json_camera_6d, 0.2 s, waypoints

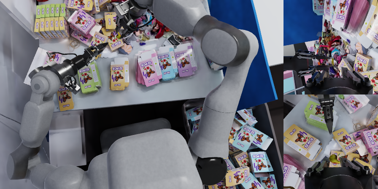R -98 -254 1052, -38 29 88, -58 -81 2, 27. L -153 -204 1023, 65 -56 52, -41 32 85, 29. Camera 1145, 0 -18 -98
{"right": {"position": [-0.098, -0.254, 1.052], "rotation": [-0.719, 0.506, -0.476, -0.584, -0.812, 0.018], "gripper": 0.027}, "left": {"position": [-0.153, -0.204, 1.023], "rotation": [0.644, 0.765, 0.023, -0.409, 0.319, 0.855], "gripper": 0.029}}

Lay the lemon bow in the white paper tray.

{"right": {"position": [-0.104, -0.248, 1.051], "rotation": [-0.669, 0.546, -0.504, -0.627, -0.779, -0.013], "gripper": 0.020}, "left": {"position": [-0.143, -0.214, 1.033], "rotation": [0.652, 0.758, 0.028, -0.412, 0.322, 0.852], "gripper": 0.030}}
